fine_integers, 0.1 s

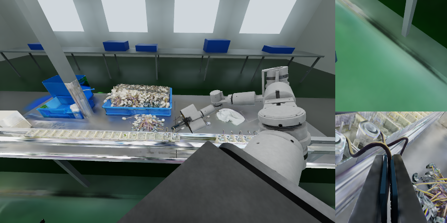R 397 -386 148, 35 87 -34, 87 -16 47, 2. L 516 415 -110, 74 1 -67, 2 -100 0, 94. Base. Head -40 38. Camera 44 -34 668, 60 -51 -62, -65 -76 1
39672,-38632,14823,-15105,-17457,-15271,179,51587,41529,-11016,-28628,-209,-12767,9400,0,0,0,-6978,6583

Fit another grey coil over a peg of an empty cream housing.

39716,-38699,14669,-15105,-17457,-15271,0,51615,41507,-11024,-28639,-205,-12742,9400,-2,1,3,-6972,6584
